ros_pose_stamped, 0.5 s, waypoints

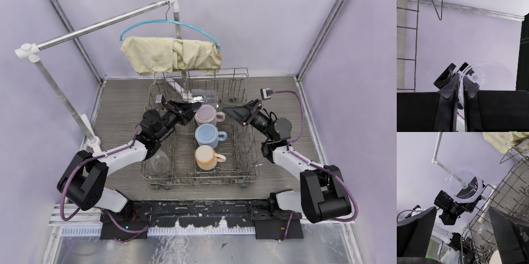R 296 -102 321, 54 78 31, 59 -9 -80, 88. L 338 6 293, 72 -69 7, 7 16 98, 8. Camera -161 -8 953, 50 1 -87, -1 -100 -2
right_pose: {position: {x: 0.2963, y: -0.1023, z: 0.3210}, orientation: {x: -0.587, y: 0.011, z: -0.447, w: 0.675}}
right_gripper: {position: 0.0879}
left_pose: {position: {x: 0.3381, y: 0.0058, z: 0.2926}, orientation: {x: 0.603, y: 0.320, z: 0.232, w: 0.692}}
left_gripper: {position: 0.0083}

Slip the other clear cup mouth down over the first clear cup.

right_pose: {position: {x: 0.3305, y: -0.0580, z: 0.3389}, orientation: {x: -0.592, y: 0.011, z: -0.442, w: 0.674}}
right_gripper: {position: 0.0880}
left_pose: {position: {x: 0.3376, y: 0.0061, z: 0.2920}, orientation: {x: 0.606, y: 0.320, z: 0.233, w: 0.690}}
left_gripper: {position: 0.0000}
